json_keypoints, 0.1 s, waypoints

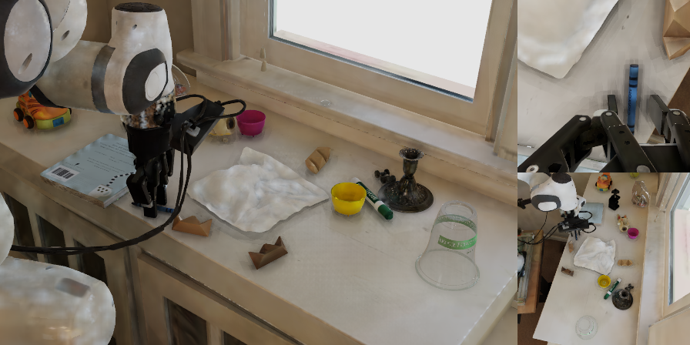R 410 59 12, 0 0 -100, -99 -11 0, 37. Camera -409 -484 696, 77 33 -54, 40 -92 0
{"arm": {"points": [409.9, 59.3, 131.9, 437.7, 62.5, 11.8, 381.5, 56.4, 11.9]}}

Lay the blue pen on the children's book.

{"arm": {"points": [408.0, 61.8, 131.5, 434.5, 64.2, 11.5, 381.6, 57.7, 11.5]}}
